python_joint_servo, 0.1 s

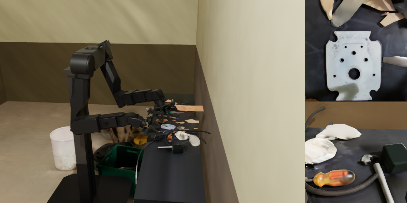R joints 4 6 -1 -104 -5 0 32, 441 -241 90, 93 -2 -38, -1 -100 3, 99. L joints 24 6 -27 84 5 8 -87, 470 -6 63, 32 -15 -93, -37 -93 2, 99. Camera 539 -1710 803, -8 94 -34, 100 9 0
right.servo_j([0.075, 0.101, -0.025, -1.818, -0.080, 0.007, 0.558])
right.gripper.move(0.099)
left.servo_j([0.419, 0.098, -0.473, 1.458, 0.091, 0.142, -1.511])
left.gripper.move(0.099)

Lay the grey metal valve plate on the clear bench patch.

left.servo_j([0.430, 0.094, -0.482, 1.427, 0.088, 0.147, -1.505])
